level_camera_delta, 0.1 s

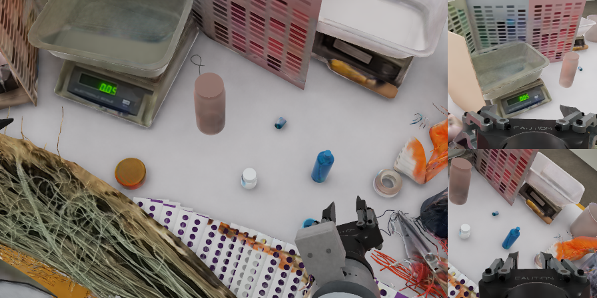R 176 761 275, 21 65 73, 90 -42 10, 36. L -348 735 437, 61 57 56, 67 2 -74, 101. Camera 952, 0 90 43, 100 0 0

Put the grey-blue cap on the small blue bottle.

R496505521496495495499
